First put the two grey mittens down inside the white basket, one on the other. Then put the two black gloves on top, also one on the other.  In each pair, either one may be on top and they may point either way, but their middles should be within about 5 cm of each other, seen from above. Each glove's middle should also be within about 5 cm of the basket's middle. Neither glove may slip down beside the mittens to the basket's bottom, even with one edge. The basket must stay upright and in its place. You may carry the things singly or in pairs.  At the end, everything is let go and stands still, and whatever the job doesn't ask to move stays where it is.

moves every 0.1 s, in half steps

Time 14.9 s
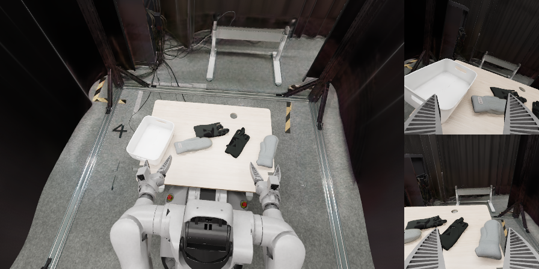C558 R578766371510536593599501489119e542727213 L448771381507540591595468507119e449725220

R507502507494492503500 L516506517496512502500
R514506517490486503500 L529512531494524505500
R513500527488482503500 L547506548495532507500e408596571
R513500529486480505500 L551506554495536509500e392600594
R513496533486478505500 L547510554495538512500
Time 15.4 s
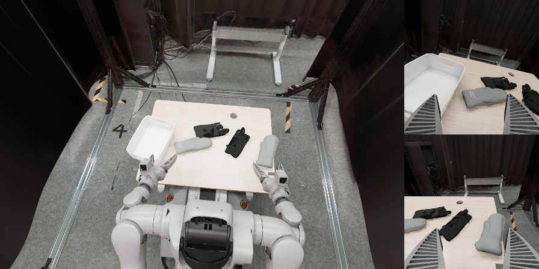C558 R582769374498546589600503500119e551743224 L455775387522546586596473490119e435740231

R513494535486478503500e627594617 L547508552495538511500
R515496537486478503500e639568620 L545506548493538511500
R521502536484478501500 L541506549493536513500
R519502532486482501500 L536508547493536513500e398510636
R517498529488486501500 L534508543493536513500e400488634
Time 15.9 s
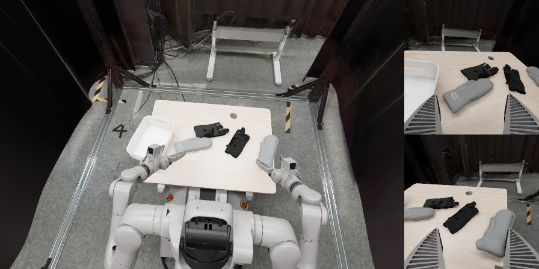C558 R586770382479559578598510519119e584758253 L467779399546556569588480458119e410752267

R516502527488490499500 L522512544491532517500
R531510527486494495500 L532510541490534517500
R531516531484494495500e609442546 L522510544492532521500
R536518537482496496500 L512510547492530523500
R530520543482500496500 L516510545490528521500
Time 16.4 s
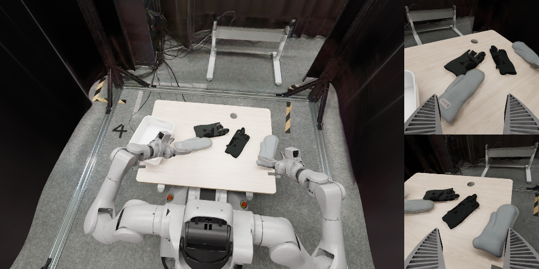C558 R590774389475569567597513523119e609747265 L477785406555569547574485435119e391738301

R532520545484502495500 L514506547492528523500
R532522547485506493500 L509504551494526525500
R528524546485510493500e539460557 L511498553494526523500e496392627
R528524546489514493500e536456543 L511494555496524520500e507394618
R530522547491516493500 L506484562500520520500
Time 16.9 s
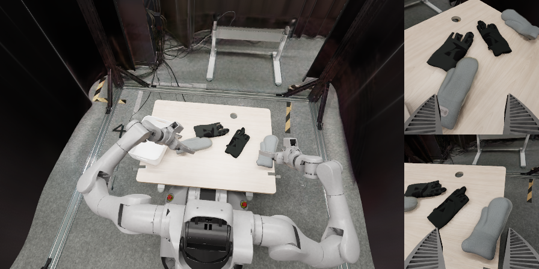C558 R595783399482579558598512514119e619738279 L482792412549584524558490419119e390716333

R524526544491518495500 L511486559500520522500
R524522548493520495500e531452531 L519492551498522520500
R522522546493518495500e529452533 L525494550498524522500e559424595
R530524543493520491500 L529498550500524522500e573422592
R524516544497518492500 L529494554502524522500
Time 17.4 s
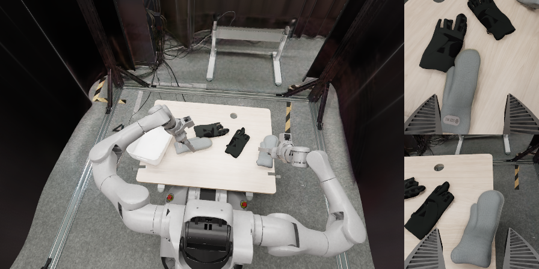C558 R598793406493585552600508499119e624731288 L485798418534593510543494410119e403701354

R518506545500516496500 L526496546504520518500
R511508535498512498500 L527498534501516514500
R506498524500506500500 L518498516501510508500
R504496520502506500500e503492512 L515498515503508506500
R503508514500506500500e503492512 L509510511501508508500
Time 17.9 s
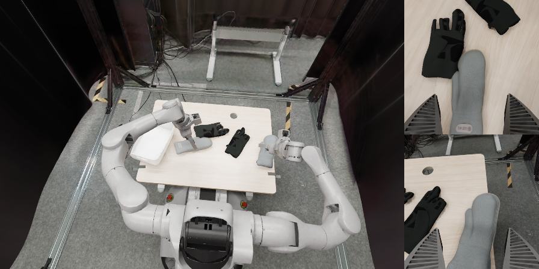C558 R600797412500586551599506490119e622732295 L488801424523597507531499405119e416694365

R509506513498506498500 L511510509499508506500e534476519
R509502513498506498500 L511504509501508506500e530476515
R503502512 L509498515503506506500
R501504510500504500500e505492508 L511502511502506504500
R503508508e505488508 L509506507500506504500
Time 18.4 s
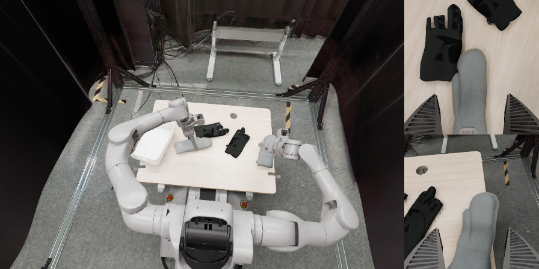C558 R601799414503587549599505486119e622732297 L490803426518598505526500403119e423690368

R507500511500506498500 L507506507501506506500
R505500508 L507502505500504504500
R501498506 L506498503
Re506490499 Le504488502
Re506490499 Le502488502
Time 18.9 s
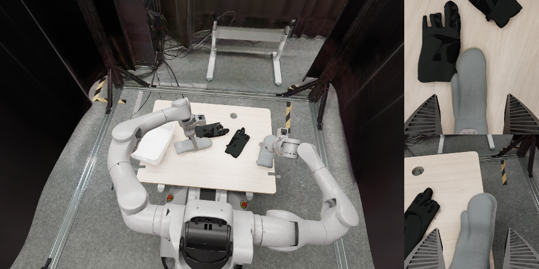C558 R602800415505587549599504484119e622731299 L490804426515599504524500403119e426689369

R500494504 L503496506
R496498502 L504498502
hold
hold
hold
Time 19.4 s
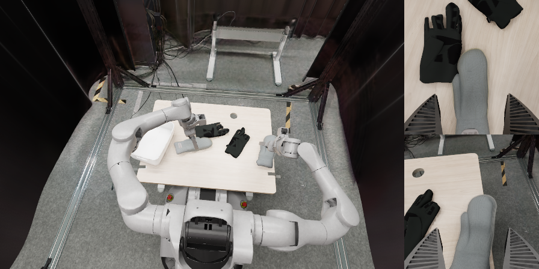C558 R602799416505587549599504484119e622731299 L490804426515599505524501403119e427688369

hold
hold
hold
R500516498 L504514502
R502530500 L510530503
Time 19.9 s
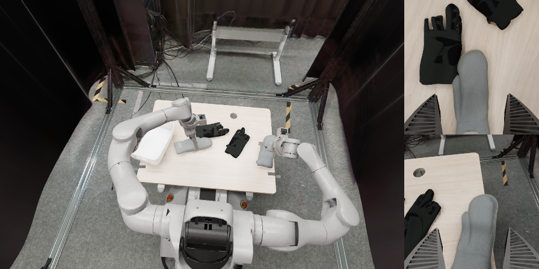C558 R601801416504587549599505484119e622731299 L492805427516599505524501403119e427689370

R506546497 L508544501
R506550497 L504550502500496500500
R504552498 L498552502
R504550498 L498552498
R504546498 L498546500
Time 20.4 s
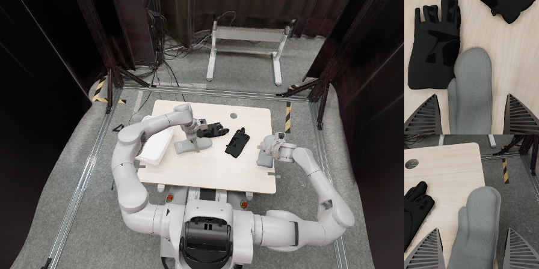C558 R602811416504587549599504484119e620735297 L493815427516599505525501403119e430695370

R504542498 L498542500
R504530498 L496528500
R504518498 L496518498
R506510497500500500460 L496510502500500502460
R506506497500500500460 L496506502500500502460
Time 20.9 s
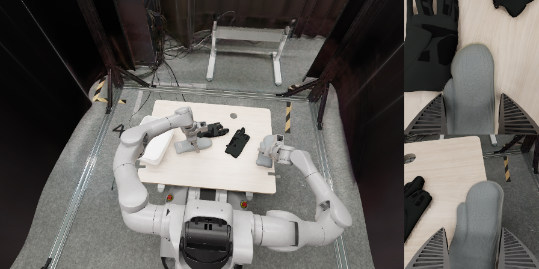C558 R601817416503587549599505484093e619737297 L493821427516599505525501403089e432699370

R508504497500502498460 L496502500500500500460
R508502499500502498460 L496500500500498500460
R508502499500500498460 L496500500500498500460
R506502499500500498460 L496502500500500500460
R506502497 L496502500500500500460
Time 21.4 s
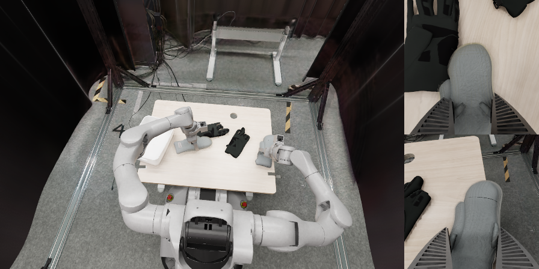C558 R601817416504587550599505484088e619737296 L493821427516599505525501403069e432698370

R504484498 L496484500
R504466498 L498464500e494472503
R498458498 L498440502e492458503
R496458500500500500460 L497428506500498502460
R496458504500500500460 L498422504500498500460
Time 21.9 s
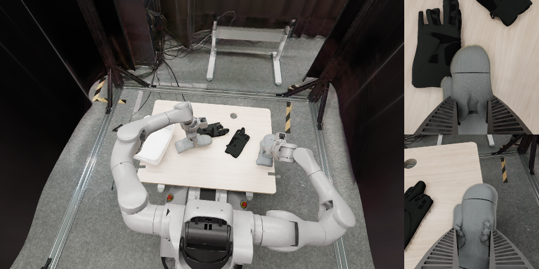C558 R602810415505587549598504483059e621734297 L493810427516599505525501403053e430691370

R496470504500498502460e512480505 L500446502500500500460
R498460504502498502460e514474505 L498426502
R496446502 L500398498
R499448506 L500406504
R498466504 L498436504
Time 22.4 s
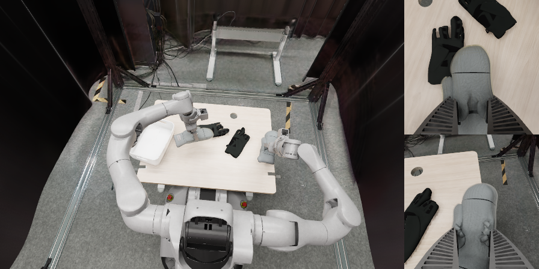C558 R603800415504587549598505483059e623730298 L493791427515599505525501403053e428680370

R496476502 L498458500
R496480502 L500468498
R496482502500500500460 L500474498
R496484502500500500483 L500480498e502468498
R500500500 L500500500
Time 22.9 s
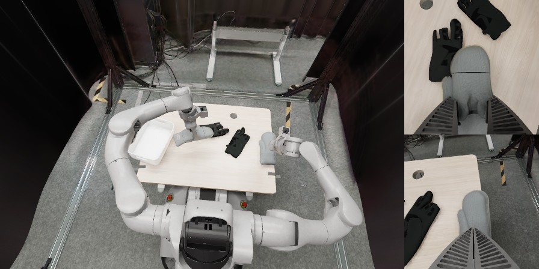C558 R603797416505587549598504483000e624728299 L492786426515599504526500403053e428675369

R500500500 L500500500500500500490
L501502490
R498496502 L501502492
R498494502 L500500496
R498494502 L500500496
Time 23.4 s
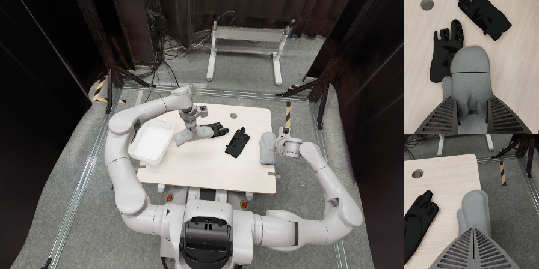C558 R603797415505587549598504483000e624728298 L492786426515599504525500403053e428675369

R496496502 L500500496
R496498500 L500500496
hold
hold
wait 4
R498504502496500498540
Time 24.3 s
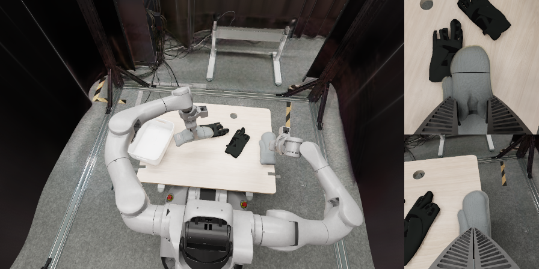C558 R603797415504587549599504483006e624728299 L492786426515599503525499403053e428675369

R499506506494498499540
R501502512492496499540
R503502512490496499540
R501500516490496499540e496484545
R501500516490496499540e498476542
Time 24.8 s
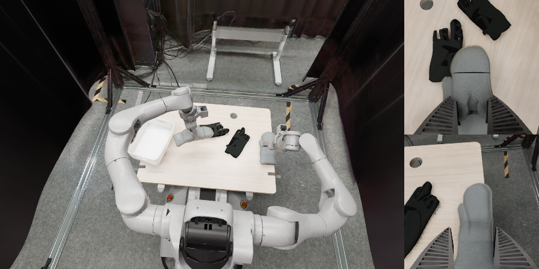C558 R602801416503592539599502487085e621728308 L492786426515599503525499403053e428674369

R508486523494496499540
R506490522494496499527
R501498512494498499511
R499500512494498499500e500476526
R501504510492496499500e501470530
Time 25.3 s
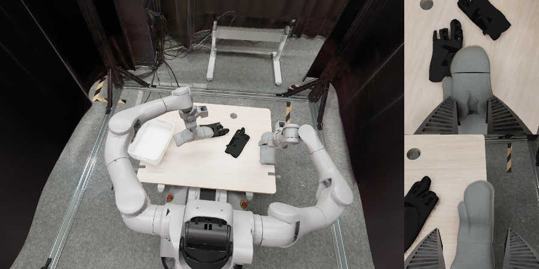C558 R602802418502595532600501491118e620725316 L492786426515599503525499403053e428674369

R510484523
R503488516
hold
hold
hold
hold
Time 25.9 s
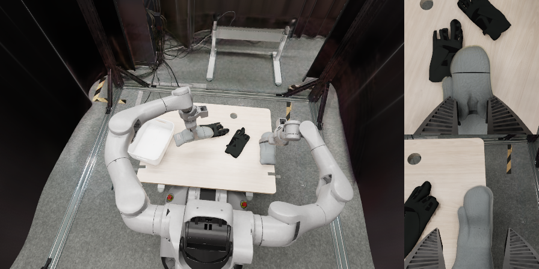C558 R603800420502595532600501491118e620723319 L492786426515599503525499403053e428674369

hold
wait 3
R502514500
R502530500
R500544498
R498550498e502500496
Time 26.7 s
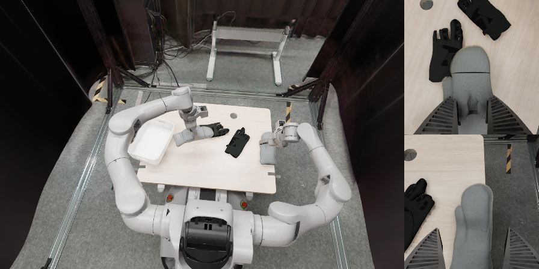C558 R603807420503595532600500491118e619725318 L492786426515599503525499403053e428674369

R498550498e502500496
R505534510
R503534506
R496540498
R498526500
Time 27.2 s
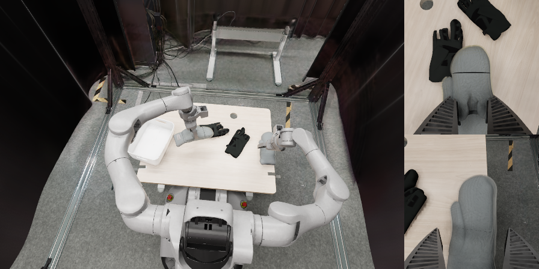C558 R604816420503595532600500491118e618726317 L492786426515599503525499403053e428674369

R496518498
R498508500500500500460
R498504500500500500460
R498502500500500500460
R500502500500500500460
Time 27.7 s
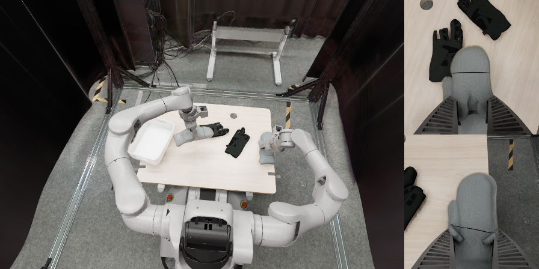C558 R603818420503595532600500491072e618727317 L492786426515599503525499403053e428674369

R500500500500500500460
R500500500500500500460
R498500500500500500460
R498482500
R500464500
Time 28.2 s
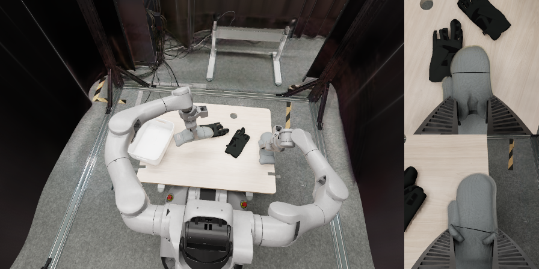C558 R603817420503595532600500491072e618727318 L492786426515599503525499403053e428674369

R502432502
R503408506
R503398508
R505398506e521444510
R505436506e516458505
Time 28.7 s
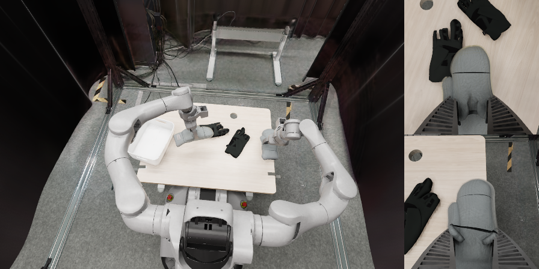C558 R603797419502595531600500492072e622718319 L492786426515599503525499403053e428674369

R509464515
R503490506
hold
hold
hold
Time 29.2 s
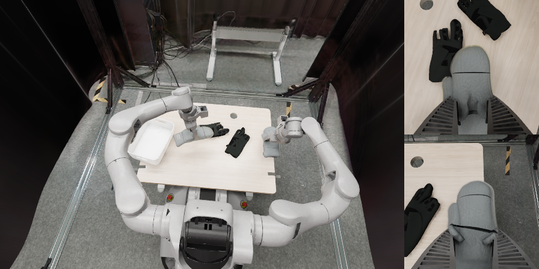C558 R603794420503595532600500491072e622716319 L492786426515599503525499403053e428674369

hold
hold
L500480500
L500462500
L478470506500494500490
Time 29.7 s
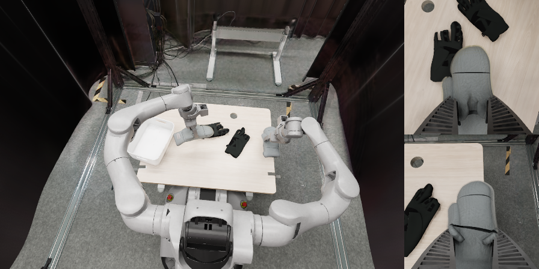C558 R603794420503595532600500491072e622716319 L492783425515599503525499403053e428672369

Re508482499 L455488508500488498490
Re510478499 L439498510500482498490
R499484512 L433500512500478498490e460492482
L430502508498476498490e462490481
R498504496 L429492519502476498490
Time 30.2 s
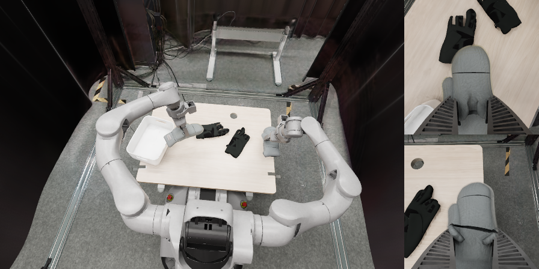C558 R603794420503595532600500491072e623714319 L477781427516599504542497409053e418671365

R500504496 L429494517502474498490
Re508480497 L427502511500472500490
Re508480499 L426506507500470500490
R503486510 L428506507500470500490e468498479
L424508505498470500490e476482480
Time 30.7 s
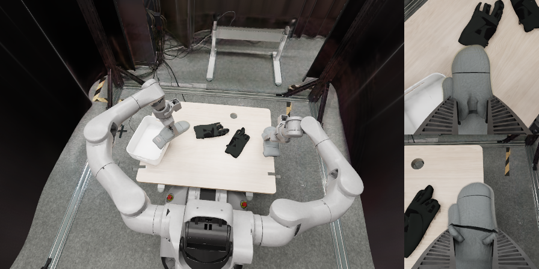C558 R603793421503594533600500491072e624712319 L462782428516598507561496421053e409673360

R500506496 L425494519502468502490
R500506496 L430490522504466502490
L425496513502466504490
L421498513502466504490
Re506484499 L423500513502466504490
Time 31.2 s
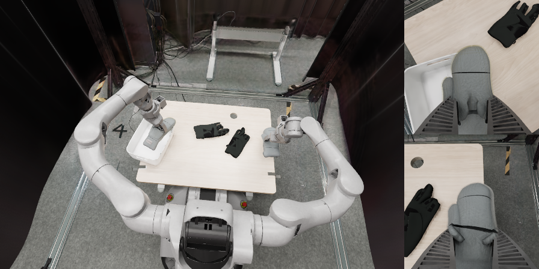C558 R603795419503595531600500491072e624711319 L443781430512599512583497444053e404669355

R480488502500500502490e504482502 L427512511502466504490
R465462517504500504490 L428520509502468504490
R453464512504498504490 L442540507500470504490e494504497
R445464509 L454554506500472504490e502506504
R441466509502498504490 L475552516504484502490
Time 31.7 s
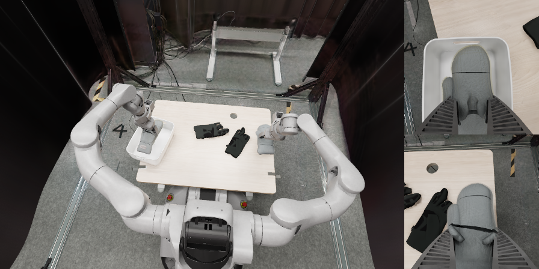C558 R592787422499594534600504492072e624708321 L430791430506599514594499466053e402671354

R441468511504498504490 L489558513504492500490
R441470509504498504490e497478514 L492570503
R437472510e497474516 L494572503
R435468516504498504490 L498572502e516526517
R435472516506498503490 L500572502e518526518
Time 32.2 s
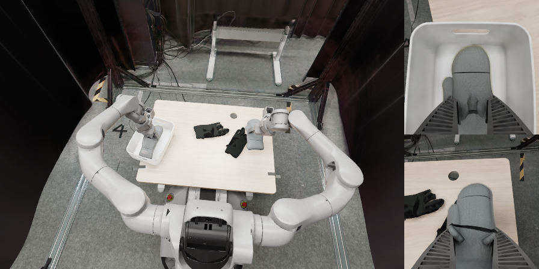C558 R576779425495593537599508494072e623705326 L429808430506599514595499469053e403677356

R434486506502498504490 L501560510
R432490506502498504490 L501558506
R432494508502498504490e490480521 L498548502
R430502504502496504490e490480523 L500534502
R427488515506496503490 L498518504500500502540
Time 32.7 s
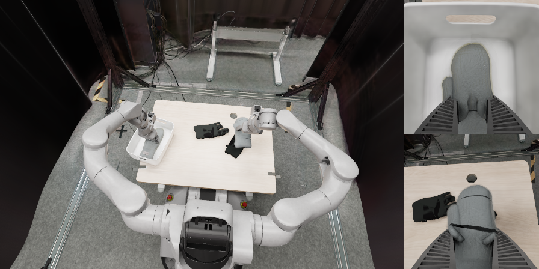C558 R559776427490591540599512496072e620703331 L429818431506599515595499469055e406682359

R429498511504498504490 L498510504500502502540
R432508504502498502490 L498506502500502502540
R434512500500498502490e482486526 L498502504502500500522
R436512500500498502490e482480526 L498472504502500500513
R433492510504498504490 L498442504502500500505
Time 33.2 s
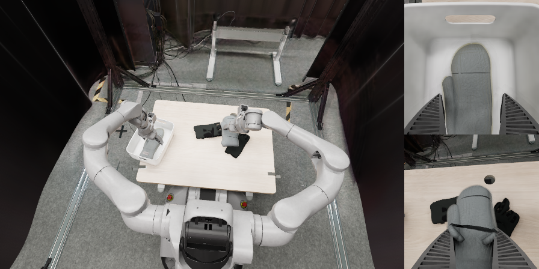C558 R541776429487590542599516498072e615702337 L429816431505599515595499468105e405681358

R454498504 L498448504
R462508497500498502490 L496446504
R456510500502500502490e486478519 L498434500
R460512498e488470519 L498438504502498502500
R452494506504498502490 L493438507504494504515
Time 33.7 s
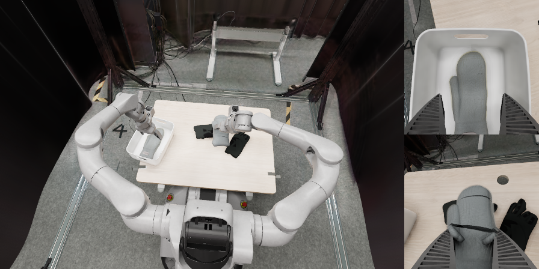C558 R529776430484588544598518499072e611699342 L429802431505599515595500470108e402675355

R444496507 L489432509508492503515
R460506500 L489448511506496501508
R460510500500500502490e480476520 L483454510508494503500
R446510501e474472524 L477450510510490503500
R434496508504500502490 L471454517510490503500e482476476
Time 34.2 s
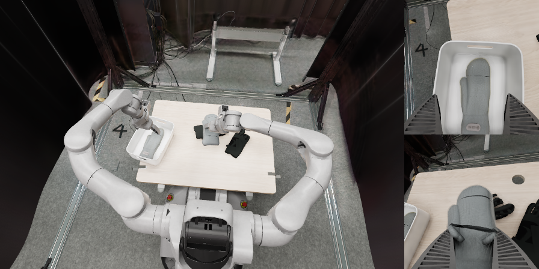C558 R515776431481587545598521500072e604696348 L425789432501598521597504476119e397670349

R432500504504498502490 L468464519510490503500e486478479
R438510500502500502490 L470466523512490503500
R438510502e458480526 L468472521512490501500
R438508500502500500490e454472528 L467480517508490501500
R434498506504498502490 L465482515508490501500
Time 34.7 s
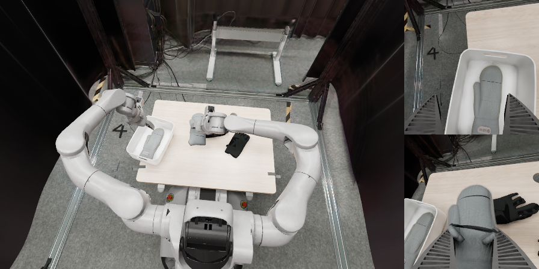C558 R497776431478586547597524501072e592694355 L417783436497596529599508485119e394667345

R434502504 L467484515508490501500
R436508500502500502490 L467486515506490499500
R436508498e446482521 L471486515506492499500
R440510498502502500490e444476519 L473486515506494497500
R436500504 L473486516506494497500
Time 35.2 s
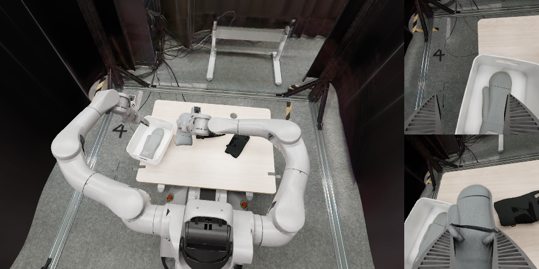C558 R481776430476585547596527500071e581693359 L411781438496594533599508491119e391667342

R436504502504500500490 L473486515504494498500
R438508500 L473488513504494498500
R438510498502502500490e438490508 L473488511504496500500
R438510498e436488506 L475490510504496498500
R438504502504500500490 L477490510
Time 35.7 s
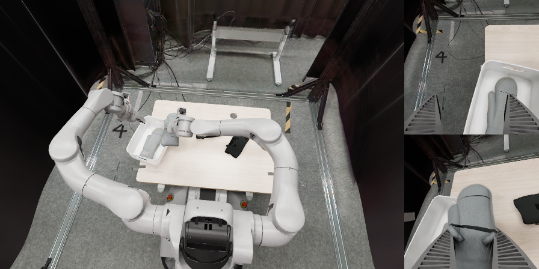C558 R463777429475584549596528500071e565693362 L405778441497593535600505495119e390667340

R438504502 L475490508502496498500e502488500
R436506500502502500490 L479490508
R436508498 L482478520504498498500
R438510498502502500490 L481484516504498498500
R439516496 L481492508
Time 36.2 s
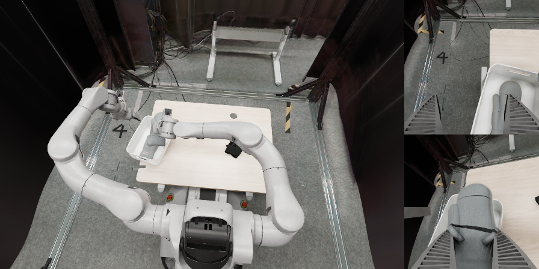C558 R443776429474582550595531499071e547697359 L400776443498593536600503498119e390666340

R439522496 L480492506502498498500
R445534495502500500490 L480492506
R449546495 L480492506502498498500
R470556501 L482494506
R484554501 L484494503500498498500
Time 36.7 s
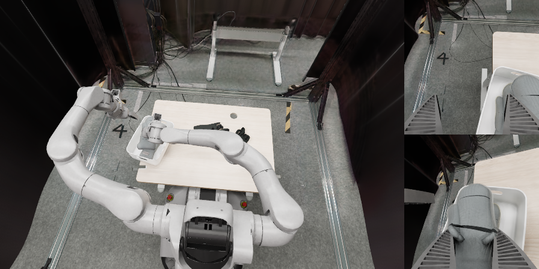C558 R431784428473582550595532498071e533703354 L396775444499593537600501499119e390666339

R494548503e482540480 L486494503
R500528504e491528487 L492496503
R506528501 L494496503e504486502
R509526507 L494496503e506484501
R509526507 L497482516506500497500
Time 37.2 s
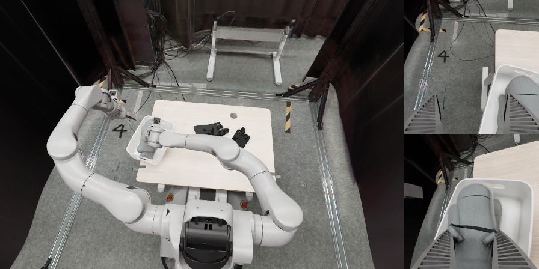C558 R429792427473582550595532498071e530710350 L394775444500593536600501499119e391664340

R509522507 L499488514
R509518509 L493496507
R509516509 L494496505
R509516509 L494498505
R509514509 L494498505
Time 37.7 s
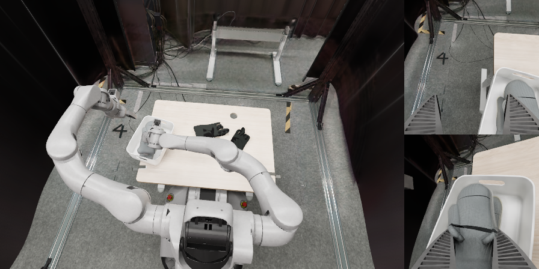C558 R429795427473582550595532498071e529712349 L393774444501593537600500499119e391663340

R509514509 L494498505e506488503
R509512509 L496498502e508486503
R509508509 L503484512
R509504509 L505488510
R509504509 L504498504
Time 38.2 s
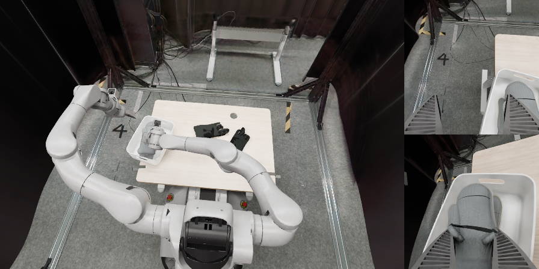C558 R429797427473582550595532498071e529713348 L393774445500593538600500499119e392662340

R509504509
R509502509
R505500508
R505498506
R502498504
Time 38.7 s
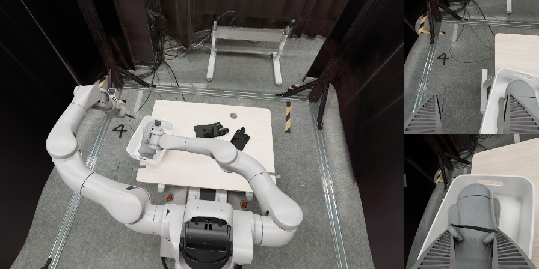C558 R430797428474582551595531499071e529713348 L393774445500593537600500499119e392662340

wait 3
R500512502
R500522502 L500498500
R497526492
R499526488e499514494
R497518492
